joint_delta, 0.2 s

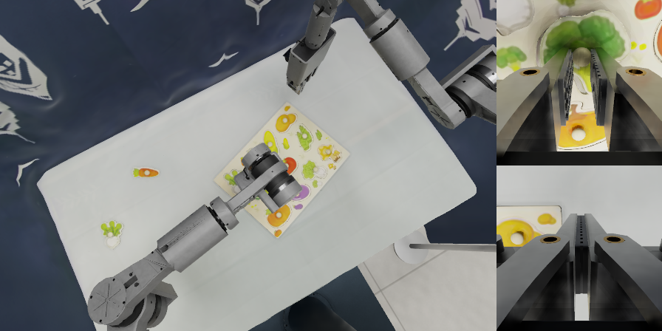R joints -36 86 92 -59 21 109 -2, 584 -233 70, 0 1 -100, 32 -95 -1, 0. L joints 8 105 -28 -57 -72 88 -85, 406 -32 33, -3 -7 -100, 7 -100 7, 12. Camera 312 63 838, 20 -11 -97, -49 -87 0

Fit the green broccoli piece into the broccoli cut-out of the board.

R500502499499499500503500 L498499499500500500500496
